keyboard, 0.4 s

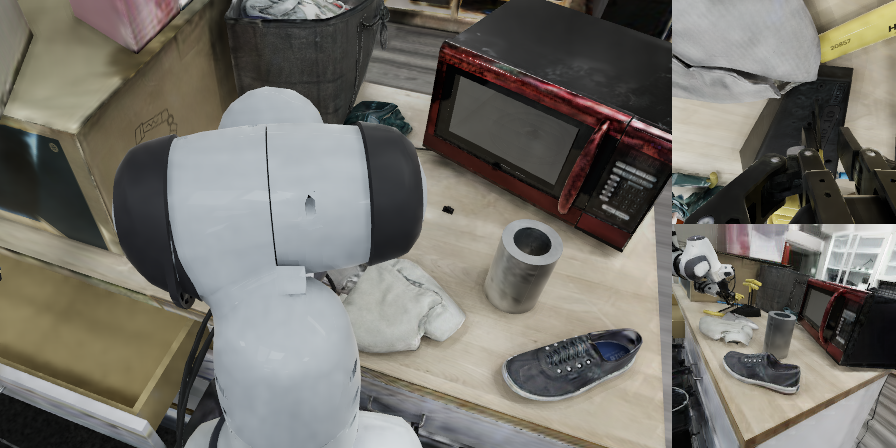R -97 778 692, -7 81 58, -99 0 -11, 22. Camera 854, 0 76 66, 100 1 0

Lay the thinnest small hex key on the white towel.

> a1 f10 w8
